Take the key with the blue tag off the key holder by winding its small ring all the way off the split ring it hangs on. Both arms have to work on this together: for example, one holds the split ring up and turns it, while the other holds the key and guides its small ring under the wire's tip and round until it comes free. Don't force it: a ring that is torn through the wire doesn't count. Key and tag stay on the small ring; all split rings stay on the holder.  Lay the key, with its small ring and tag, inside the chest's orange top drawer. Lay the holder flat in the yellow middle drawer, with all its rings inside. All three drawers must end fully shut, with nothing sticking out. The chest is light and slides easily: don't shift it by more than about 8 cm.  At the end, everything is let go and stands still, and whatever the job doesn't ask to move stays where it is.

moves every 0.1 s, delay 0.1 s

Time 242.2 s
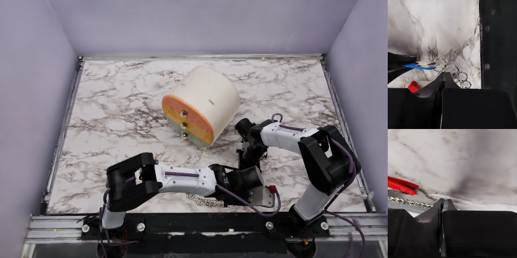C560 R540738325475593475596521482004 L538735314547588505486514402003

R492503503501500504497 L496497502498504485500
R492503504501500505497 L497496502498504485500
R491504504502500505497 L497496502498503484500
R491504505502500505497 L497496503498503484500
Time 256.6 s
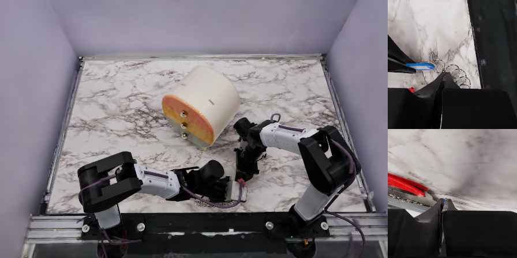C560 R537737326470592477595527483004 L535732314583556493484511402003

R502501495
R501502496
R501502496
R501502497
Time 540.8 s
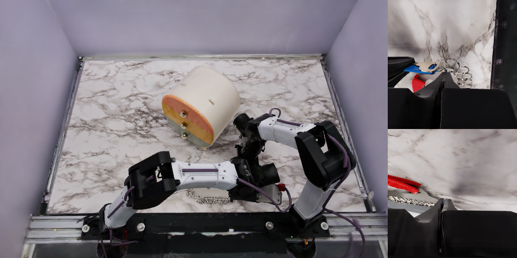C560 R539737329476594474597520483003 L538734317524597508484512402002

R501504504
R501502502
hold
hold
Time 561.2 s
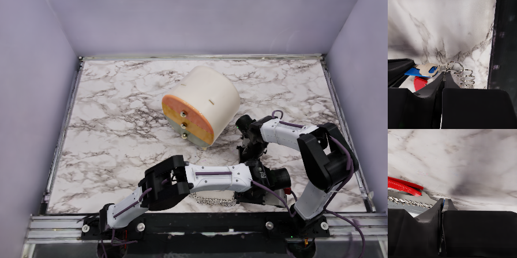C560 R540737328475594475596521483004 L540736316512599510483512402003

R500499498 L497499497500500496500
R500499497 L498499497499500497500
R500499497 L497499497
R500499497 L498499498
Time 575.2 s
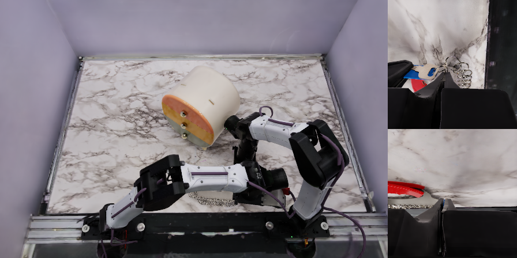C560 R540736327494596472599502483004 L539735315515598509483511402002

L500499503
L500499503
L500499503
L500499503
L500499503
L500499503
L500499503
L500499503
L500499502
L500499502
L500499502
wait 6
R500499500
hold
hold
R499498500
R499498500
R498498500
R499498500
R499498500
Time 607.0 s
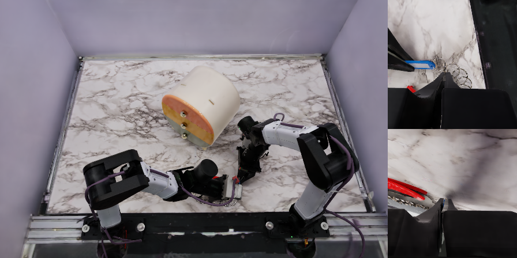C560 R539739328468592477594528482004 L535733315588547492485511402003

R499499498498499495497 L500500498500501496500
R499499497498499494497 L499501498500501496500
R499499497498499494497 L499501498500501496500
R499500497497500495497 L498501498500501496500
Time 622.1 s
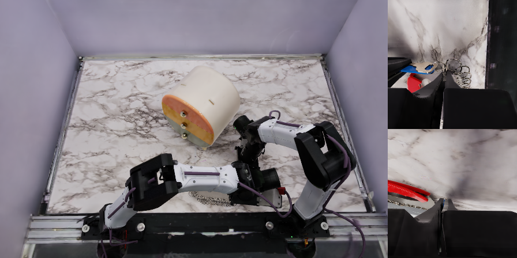C560 R539738328476594475596520483004 L538736315524597509484513402003

R502502498 L496499498
R502501498 L496499498
R502501498 L496500498
R502501498 L496500498
R502501498 L497500498
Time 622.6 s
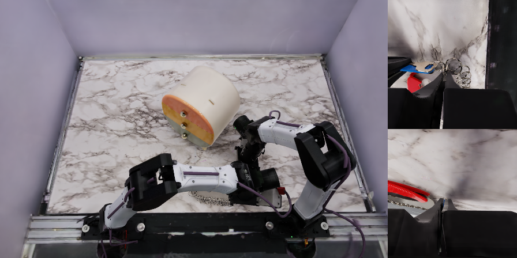C560 R539738328476594475596520483004 L538736315524597509484513402003

R502501498 L497500498
R502501498 L497501498
R502501498 L497501498
R501501498 L497500498
R501501498 L497500499
R501501498 L498500499
R501501498 L498500499
R501501498
R501501498
R501501498
R501500498
R501500498
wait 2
L500500499499500497500
L500500499499500494500
R501500498500500501497 L500500499498501487500
R501501498 L502500499496502482500
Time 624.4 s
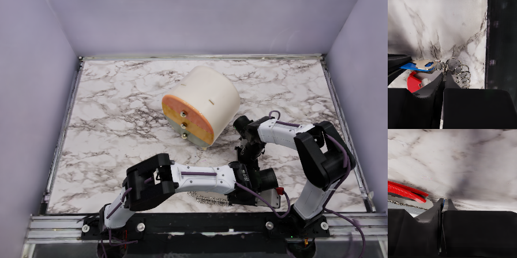C560 R538738328475593474596521482004 L537735315526596509484514402003

R502501499501499502497 L504500500495503479500
R502501501 L505500502494502478500
R502501503503499501497 L507501502495502480500
R502500503503499501497 L507501502496501483500
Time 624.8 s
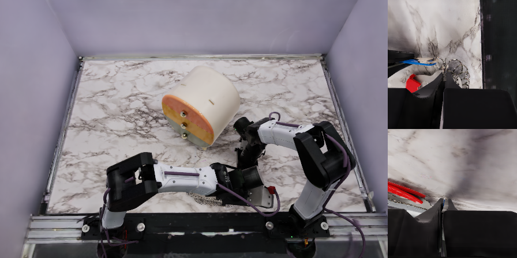C560 R538739327473592472596522481004 L535734314544590506484514402004

R503500503503499501497 L508501502497501488500
R503500504503499500497 L507502502497500493500
R503499504503499500497 L507501503498500495500
R501498505503499500497 L505501503498500496500
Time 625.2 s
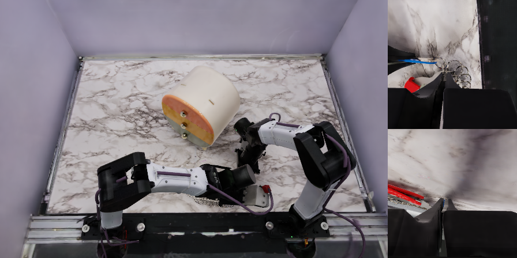C560 R538739326473592472596523481004 L536734314552585503484514402004

R501499504 L505501503498500497500
R501500503 L504501502498500498500
R500500502 L503501501
L502501501
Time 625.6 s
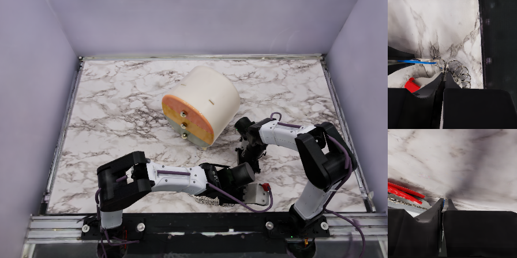C560 R539739327473593474596523483004 L536734314554584502485512402004

L502501500
L501502501
L501502501
L501502500
L501502500
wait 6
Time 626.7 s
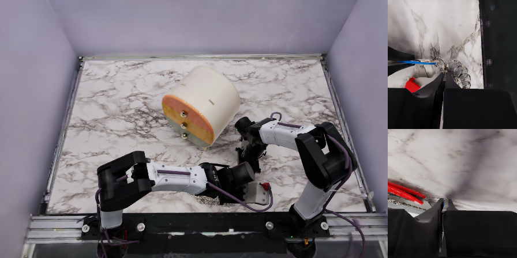C560 R539739327473593474596523483004 L537734315554584502485512402003

hold
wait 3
L500500500500500497500
R499499499500500501497 L500500500499501493500
R498499499500500502497 L500499500498502486500
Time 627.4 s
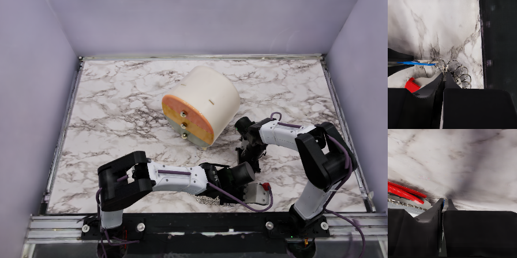C560 R539739327473593475596523483004 L537735315555584502485512402003

R498499499 L499497500497502481500
R498499499500500503497 L499493500497503477500
R498499498500500504497 L500494499496503476500
R498499497499500504497 L501494498497503479500
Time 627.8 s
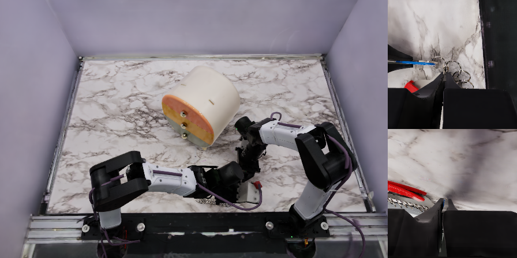C560 R539739328473593475596523483004 L536735315568573499486512402003

R498499497499500504497 L501495498497503482500
R499499498 L501496498498502489500
R499500498 L501496498498501493500
R498499498 L500496499499500496500
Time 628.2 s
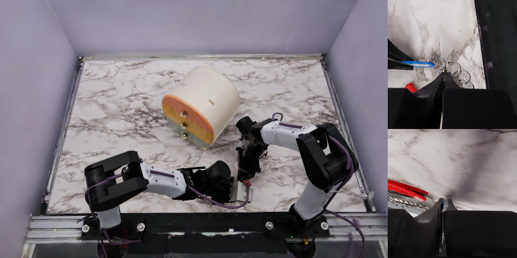C560 R539739328471593476595525482004 L536735315579561496485513402003

R499500498 L500497499499500497500
R499500498 L500497499
L500497499
L500497500
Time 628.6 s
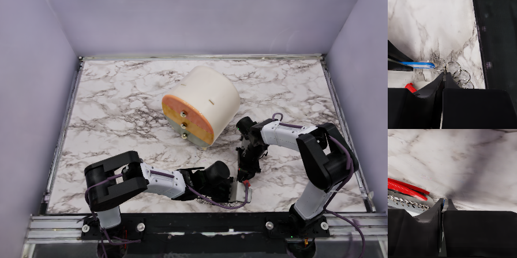C560 R539739328470592475595527483004 L536735315580560495484513402003

L499497500
L499497500
L500497500
L500497500
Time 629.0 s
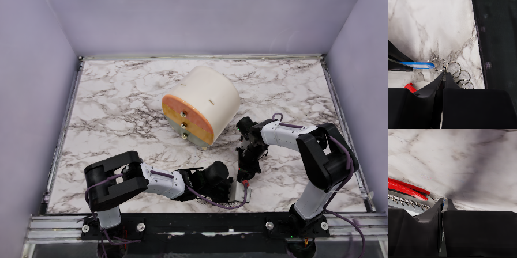C560 R539739327470592475595527483004 L536735314580559495485513402003

L500497501
L500498501
L500498501
L500498501
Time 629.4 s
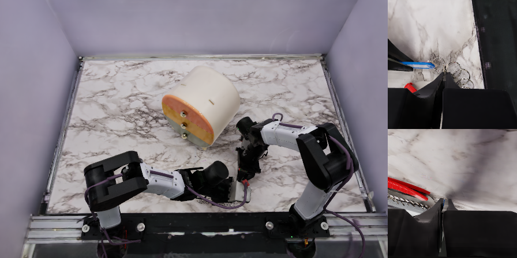C560 R538739327469592475595527483004 L536735314580559495485512402003

hold
hold
hold
hold
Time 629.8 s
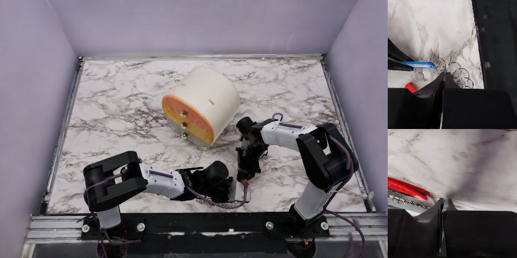C560 R538739327469592475595527483004 L536734314580559495485512402003

hold
R500500500500500498497 L500499500499501495500
L500499500499501490500
R501500500500500496497 L500499499498502486500
R501500501500500496497 L502498498497503483500
R501500500500500495497 L503498498498502487500
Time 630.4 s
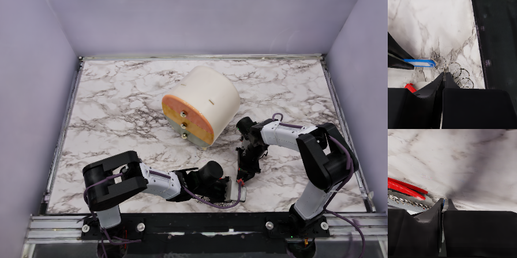C560 R538739327469592475595527481004 L535734315585553494485512402003

R501500500500499495497 L505500498498502491500
R502500500500499494497 L506501498499501495500
R502500500500499493497 L505502500500500497500
R501500501500499494497 L504504500
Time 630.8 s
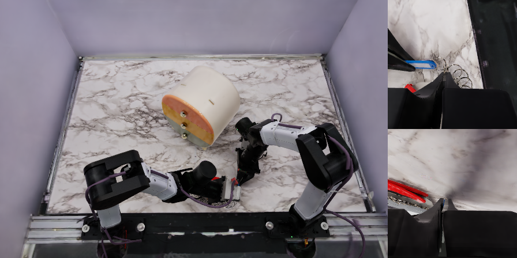C560 R538739327471592475595525481004 L535733314588546492485511402003

R501499501500499495497 L503504502
R501500501500499496497 L503503502
R501499501499499497497 L502502502
hold
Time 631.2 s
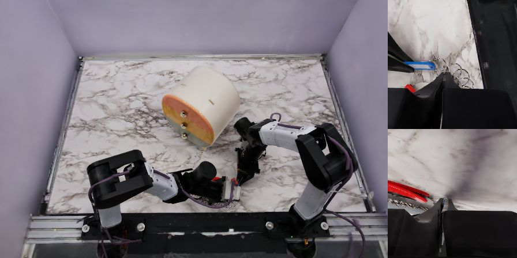C560 R538739327474593476596522482004 L535734314589545491485511402003

hold
hold
hold
hold
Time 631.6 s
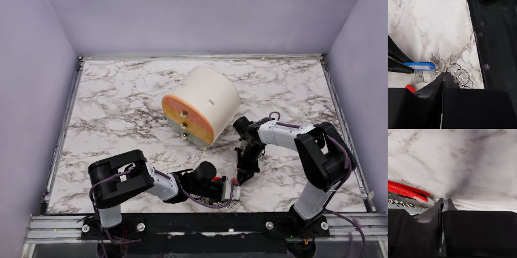C560 R539739327475594475596520482004 L536734314589544492485512402003

hold
hold
L499501501500500501514
L499501500500500501514
R499500499 L499501500500500501511
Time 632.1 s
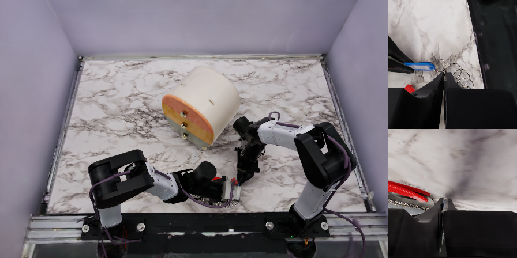C560 R539739328476594475596520482004 L536734314589544492485512402010

R500501498
R500501498 L499501500500499504500
R500501497 L500501500501499508500
R500501497 L500501501502498514500
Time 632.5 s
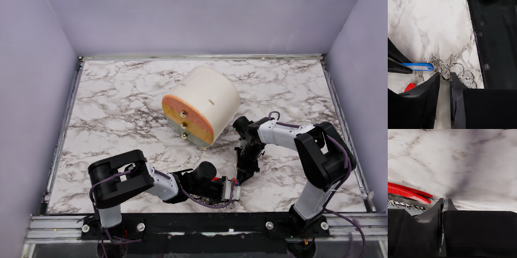C560 R539739328476594476596520483004 L536734314589544492485512402016

R500501497 L500499501503497520500
R500500497 L498499501504497524500
R500500497 L497498501506497526500
R500500497 L496497502507497526500
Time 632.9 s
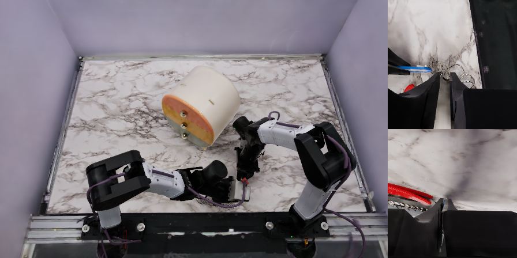C560 R539739328476594476596520483004 L537734314581558493485509402016

R500500497 L495497503507497526500
R500500497 L493500504507498524500
R500500498 L490505505506498522500
R500500497 L487509504505498521500
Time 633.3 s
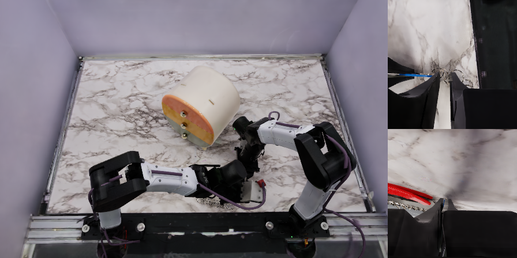C560 R539739328476594476596520483004 L540732313569573497485510402016

R500500497 L487508504505498519500
R501500498 L492503504506498520500
L495501504506498522500
L496500505507498525500
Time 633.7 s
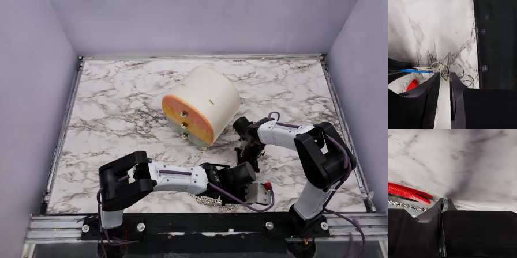C560 R538739327476594475596520483004 L539734313555584500485509402016

L492501505507497527500
L486502504507497529500
L483502503506496530500
L482501503506496527500
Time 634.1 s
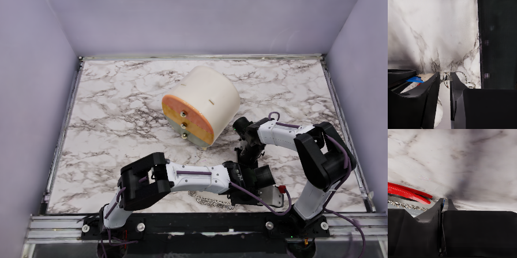C560 R539739327476594475596520483004 L543735314537593504483511402016

L481500503505497524500
L479499503504498517500
L480498504504498513500
L482497503503498509500
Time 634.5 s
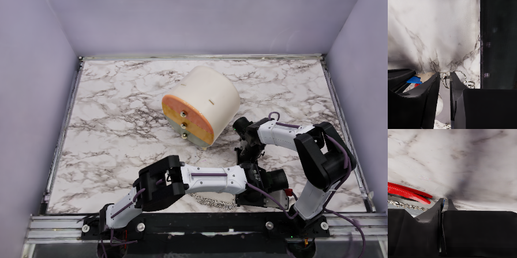C560 R538739327476594475596520482004 L542736314521597507483510402016

L487496503503499507500
L492496503503499505500
L494496503503499504500
L496496503503499503500
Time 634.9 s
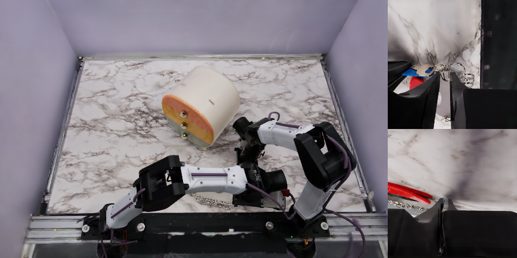C560 R538739327476594475596520482004 L539736314516598507483510402016

L498498502
L499499501
hold
hold
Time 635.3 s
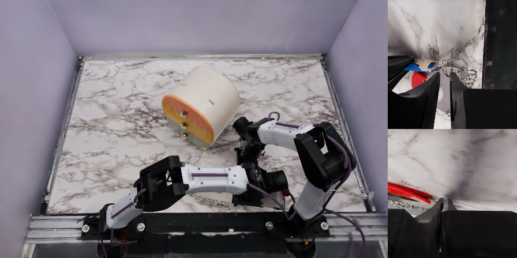C560 R538739327476594475596520482004 L539735314514599510484512402016

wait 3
L501500499499501498500
R501500499 L502500499
R502500499 L502500498499501497500
R503500498 L503500498500501496500
R503500498 L503500497499501496500
R504499498 L502499496499501495500
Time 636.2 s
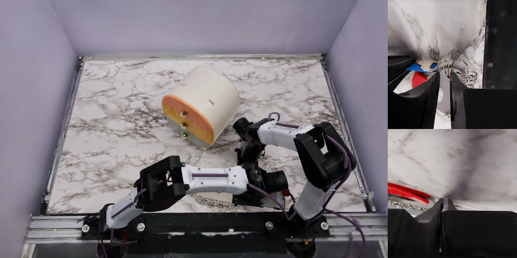C560 R539739326476594474596520482004 L539736314515598510484512402016

R503499500 L503497496499501495500
R503499500 L503496496499501494500
R502499502 L505492497499501494500
R501499502 L505491497499501494500
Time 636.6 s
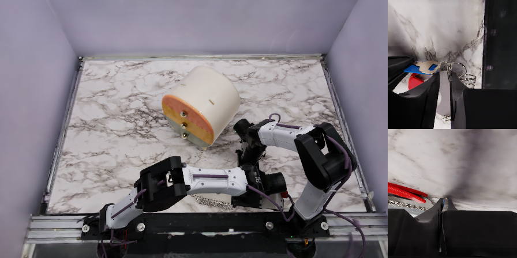C560 R539739325476593473596519482004 L538738314514598510484512402016

R501499502 L505491498499500495500
R501499502 L505491498499500495500
R500499502 L505491498499500495500
R500499503 L504492498499500496500
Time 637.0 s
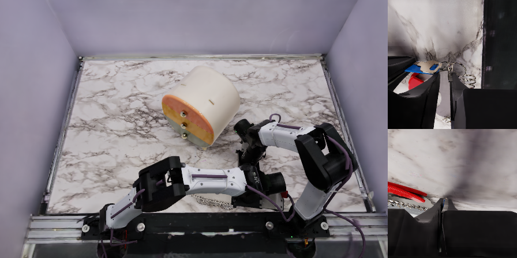C560 R540739325476593473597520483004 L539737314517598510484512402016

R500499503 L502495499
R500500502
L497502499
L497503500
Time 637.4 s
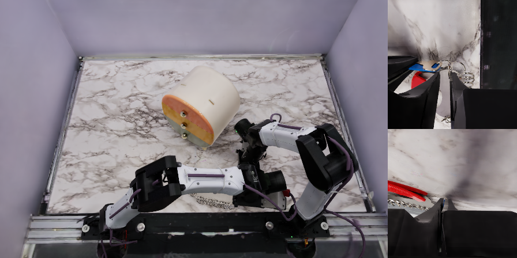C560 R540739325476593474596520483004 L540735313521597509484513402016

L497503500
L497502500
L497502500
L498502500
L498502500
L498502500
L498502500
L498502500
L498502500
L498502500
L499502500
hold
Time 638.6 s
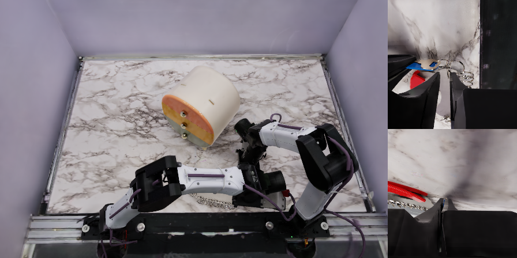C560 R540739326476594475596520483004 L540735313520598509484512402016

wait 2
L500502500
L500502499
L500503498
R500500501 L500503498
L500503498500501500495
L500503499500501500495
L499503499500500500495
L500503499500500500495
L500502499500500500495
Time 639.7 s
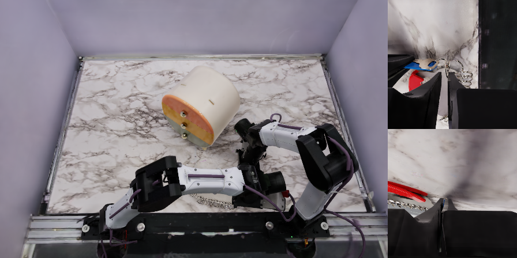C560 R540739326476594475596520483004 L539735313519598509484512402010

R500500501 L501501499500501500495
R499500501
hold
hold
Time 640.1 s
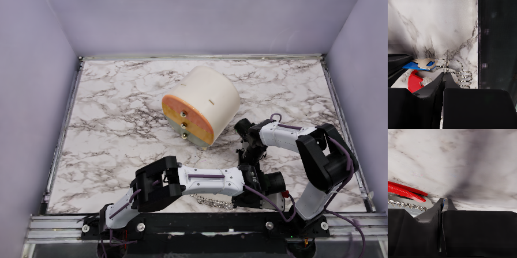C560 R540739326476594475596520483004 L539735313519598509484512402003

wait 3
R500500502 L501500500500501496500
R500499502 L500499500499501492500
R500499502501500501497 L500499501499501488500
R501500502 L500498501498502486500
R501500502501500502497 L500498501497502487500
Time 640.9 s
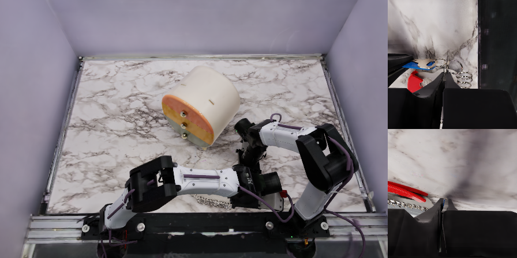C560 R540739326476594475596520483004 L539735313526596510485514402003

R500500502 L500497500496503488500
R500500502501500503497 L499497499494503485500
R499500502501500503497 L498497499494504482500
R498500502501500503497 L498496499493504480500
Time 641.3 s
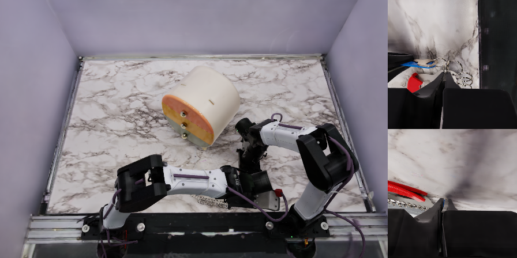C560 R540739326475593475596521483004 L539735313539592509485516402003

R498500501501500503497 L498495499493505479500
L499495499494505482500
L499495499495504484500
L501495498496504490500
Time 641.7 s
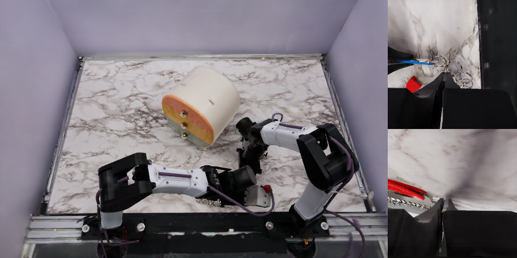C560 R540739327473593475596523483004 L537734314556583504486514402003

L501496498497503494500
L501496498497503497500
L500496498498502497500
L500496498497502498500
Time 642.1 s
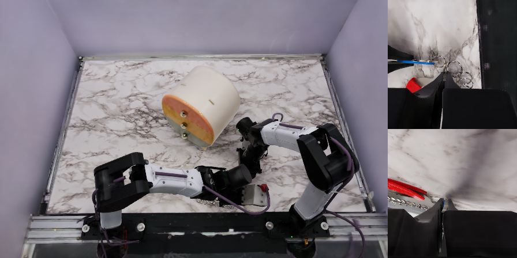C560 R540739327473593475596524483004 L537734314560580503486514402003

L500496498498502498500
L499496498498502498500
L499496498
L499496498
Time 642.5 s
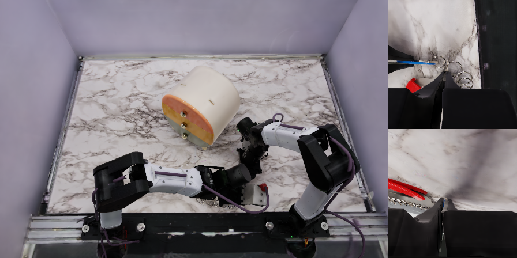C560 R540739326472593476596524483004 L537734314561579501485513402003

L500496499
L501497499
L501497499
L501497500
L501497500
L501497501
L501497500
L501498500
L501498500
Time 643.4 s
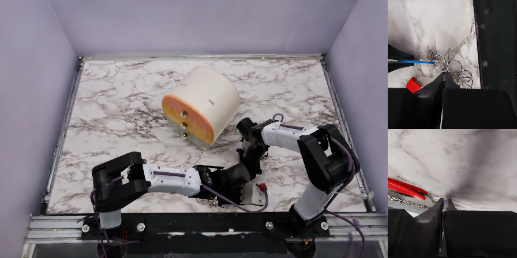C560 R540739326472593475595525483004 L537734313561579500484512402003

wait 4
R500500501 L501499501499500496500
R499500502 L500499501499501493500
R498500502500500501497 L499499501498502486500
R498500503 L500499501497503480500
R497500504 L500500501497503476500
R498500504500499501497 L502500501496504475500
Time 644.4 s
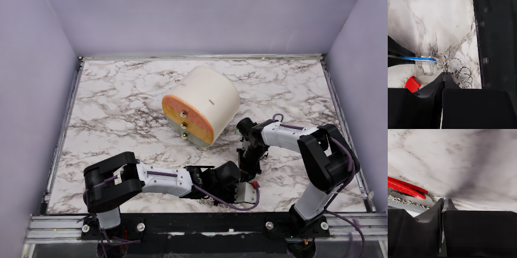C560 R539738326471592475595525482004 L535733314571571498485512402003

R498500504 L504500500497504478500
R498500504 L504499499497504481500
R499501503 L505500499498502488500
R499501503500499499497 L505502498498501492500
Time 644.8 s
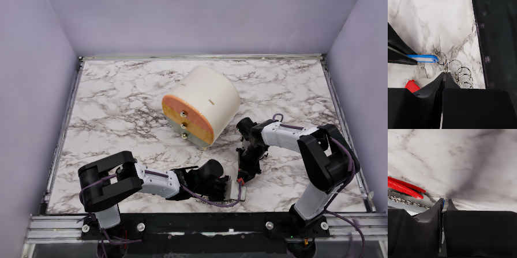C560 R539739327470592476595526482004 L534733315583555494485513402003

R499501503499499497497 L505505498498501496500
R499501502499499495497 L505507499499500497500
R499501502499499495497 L505508499
R499501501499499495497 L504508498
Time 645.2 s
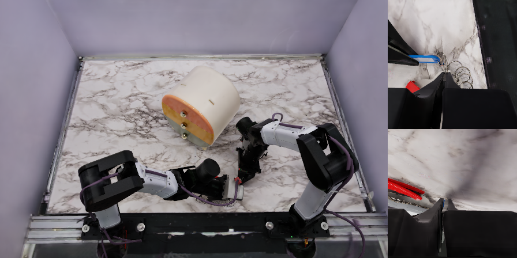C560 R539739327472593475595524482004 L534732316585552494485513402003

R499500501499500496497 L503508498
R498500501499500497497 L503507497
L503507497
L503508498
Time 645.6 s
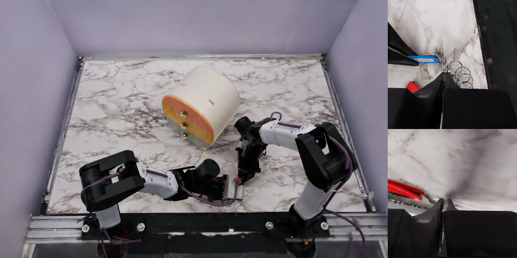C560 R539739327474593475596522482004 L534732316586551494485513402003

L503508497
L503507497
R498499500 L501504497
R497499500 L500503498
